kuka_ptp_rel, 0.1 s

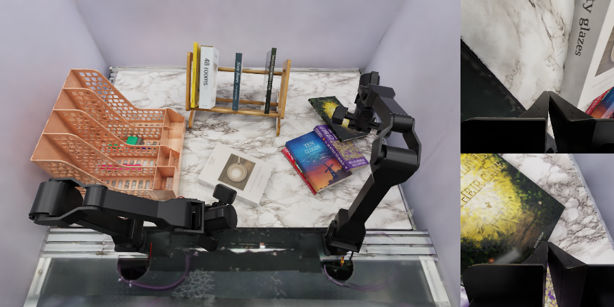R joints -13 109 81 -47 15 13, 388 -444 77, 18 -31 -93, -49 -85 19, 0. L joints -87 75 33 -19 -22 -145, 76 23 55, 39 -44 -81, 77 -32 55, 0. Camera -169 17 853, 50 0 -87, 1 -100 1

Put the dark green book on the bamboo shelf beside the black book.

R: PTP_REL {A1 3.91, A2 1.87, A3 3.83, A4 -1.86, A5 1.50, A6 -7.35}
R: GRIP(22.5)
